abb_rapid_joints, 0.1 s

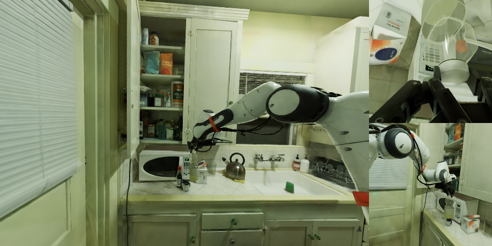R joints -3 23 7 -95 -9 150 10, 793 36 331, 51 -1 -86, 2 100 0, 40. Camera 14 460 585, 91 -40 -5, -40 -92 3
MoveAbsJ [-3.1,23.1,6.7,-94.7,-8.9,149.8,9.5], vmax, fine, tool0;
g_MoveTo 39.7;

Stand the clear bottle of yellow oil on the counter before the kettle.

MoveAbsJ [-5.3,21.2,5.7,-98.6,-8.2,152.3,8.9], vmax, fine, tool0;
g_MoveTo 0.0;
